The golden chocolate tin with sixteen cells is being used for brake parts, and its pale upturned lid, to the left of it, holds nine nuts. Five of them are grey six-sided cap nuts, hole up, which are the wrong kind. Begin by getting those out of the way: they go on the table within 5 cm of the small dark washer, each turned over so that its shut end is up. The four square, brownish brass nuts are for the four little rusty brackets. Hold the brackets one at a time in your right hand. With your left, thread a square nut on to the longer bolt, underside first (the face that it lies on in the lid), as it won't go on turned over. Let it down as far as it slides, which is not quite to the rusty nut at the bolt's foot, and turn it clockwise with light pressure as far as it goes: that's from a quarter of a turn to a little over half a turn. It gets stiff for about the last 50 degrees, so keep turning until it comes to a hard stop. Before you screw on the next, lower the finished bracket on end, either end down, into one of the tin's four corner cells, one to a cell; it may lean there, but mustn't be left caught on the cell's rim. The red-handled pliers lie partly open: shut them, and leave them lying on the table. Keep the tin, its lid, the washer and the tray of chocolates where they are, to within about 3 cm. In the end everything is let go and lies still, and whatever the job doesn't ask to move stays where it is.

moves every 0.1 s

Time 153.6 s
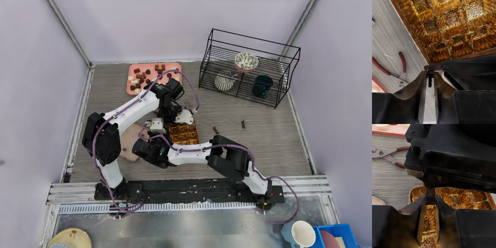C563 R475707354514519597598482490014 L477710359520598500471506404011

hold
L500500499500501501517
L500500499500501501517
L499500500500501501515
R499502499 L498500498
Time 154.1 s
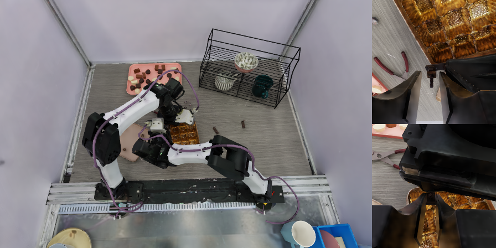C563 R476706354515518597598481488014 L478710360520598501470507405027

R498503499498498500490 L498500496
R498503499498498500490 L498500496
R498503499498498500490 L499500496
R498503499498498500490 L498500496
R498503499 L498500497
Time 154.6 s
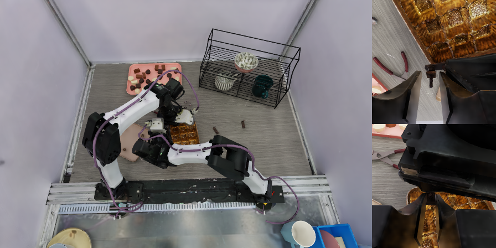C563 R476706354515518597597481488014 L477710360520598501470507405027

R498503499 L496486497
R497502499 L495474497
R498501499 L494461498
L495453500
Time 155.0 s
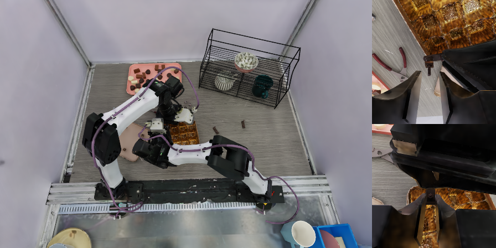C563 R476707353514519597598481490014 L477705359518598499470505405027

L489464513
L483477525500498499500
L481490531
R505498501494496498490 L482502527498493500500
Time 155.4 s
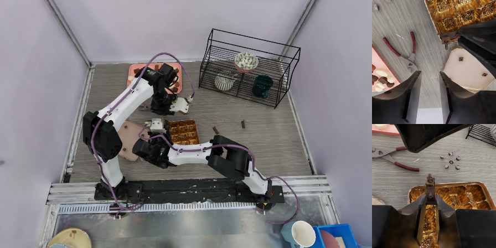C563 R476707353513520597598481491014 L471698367518598501474506404027

R510496503488493496490 L485506518498489500500
R515494505483490494490 L488505507498483500500
R516492507481489493490 L489504501499477499500
R519497508479488491490 L489507497499473500500
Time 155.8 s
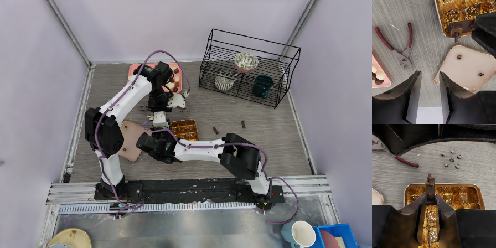C563 R479702354505533594598479502014 L467702368516599499487501401027

R519503506478487489490 L486511495499470501500
R519507503477486488490 L485510495500468501500
R518507502476486488490 L486507497502467501500
R517505502476485489490 L486504498504467500500
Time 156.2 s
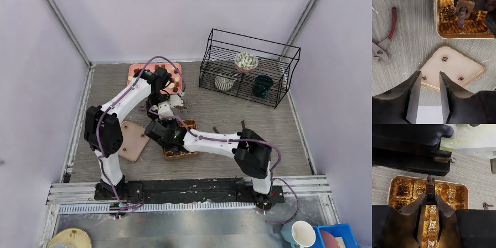C563 R486701356499551586594471518014 L463708365512599496514495401027

R515500503477485490490 L486502498505467500500
R512494503478485492490 L486502498505467500500
R510490503478485494490 L487502499505467500500
R510489503478485494490 L487504499504467500500
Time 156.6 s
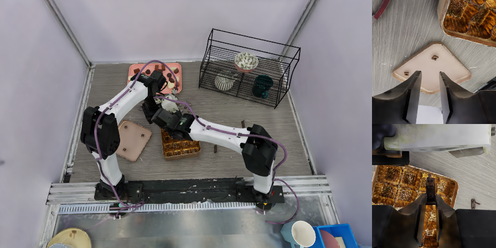C563 R491701357495569572588469536014 L458712362509600498542494409027

R512490502478485494490 L487505498504467501500
R513491502477485493490 L487505498504467501500
R514494501477485492490 L487505498504467501500
R514497501476485492490 L487504499505467501500
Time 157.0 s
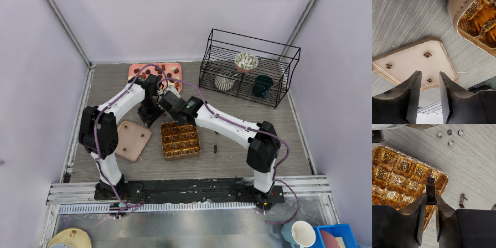C563 R496693360490581558582474551014 L454717359506600498566494425027

R514505500475485490490 L487504499505467501500
R516512498474484489490 L487505499505467501500
R517513497473484488490 L487505499504468501500
R516515496474485489490 L487506499504468502500
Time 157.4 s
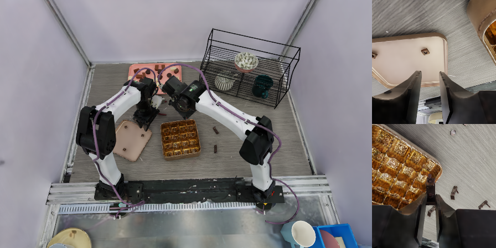C563 R500692362491592539573479565014 L450720357503600497585495447027

R515516497474486489490 L487506499504468502500
R512528495476489489490 L489508500504471502500
R510535494478492489490 L491508501505476501500
R508537493482494490490 L494506503506481501500
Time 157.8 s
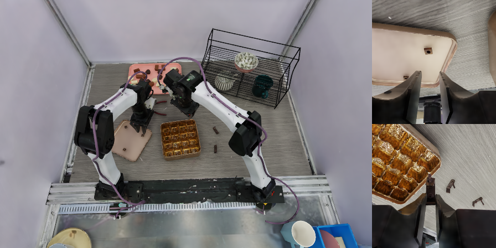C563 R503696362497598522565485575014 L446725354502600495595497470027

R504533495485496493490 L497506505506487501500
R501526498489498495490 L499504507506491500500
R500522501492500497490 L500504508507494500500
R500520502493501497490 L499504507506496500500
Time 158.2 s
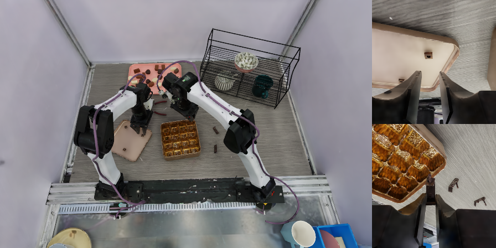C563 R504701361501599515562488578014 L446727354502600496597498477027

R500521501493501497490 L498504506505496500500
R500522502493501497490 L498503507505497500500
R500523502493501497490 L498504507505497500500
R500521502494501498490 L498505505504497500500
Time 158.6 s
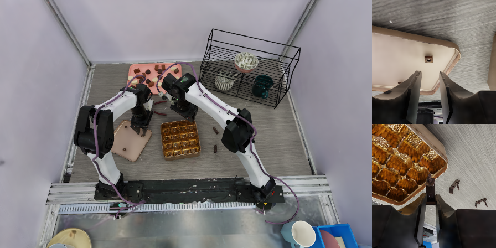C563 R504704362504599512561488578014 L446729355502600498597498477027

R500517502495501498490 L498503505504497500500
R500514501495501499490 L499501505503497501500
R501514501495501499490 L499500505503497501500
R500514501495501499490 L499500505503497501500
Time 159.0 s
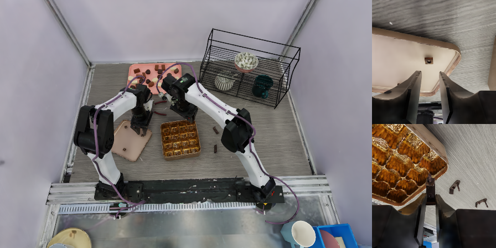C563 R504705362504599512561488578014 L446729355502600498598498478027

R501514501495501499490 L499500505503498501500
R500512501496501499490 L499500504503498500500
R500508500 L499500503
hold
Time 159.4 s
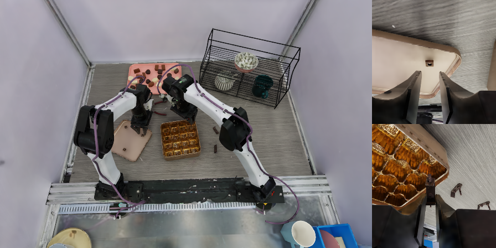C563 R504709362505600508562490578014 L446730356502600500598498480027

R499497500
R499497500 L500498501
R500497500 L500498500
L500498500
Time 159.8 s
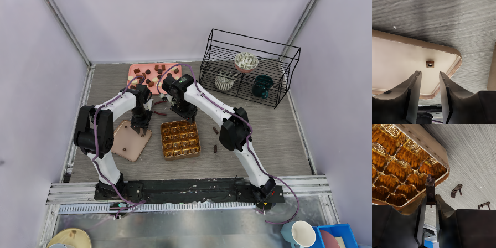C563 R503709362504600508562491578014 L446730356502600500598498480027

L500498500
L500498500
L500498500
hold
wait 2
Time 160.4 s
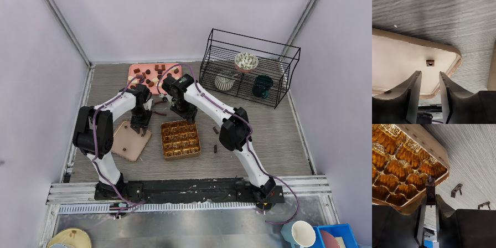C563 R503709362505600508562491578014 L446729356502600501598498480027

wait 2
R501504499499499499490 L500505500499499500500
R502509499498499498490 L499510499
R502514499497499497490 L499513499499498500500
R501519500496500496490 L499515499
R503521498495500495490 L500514501
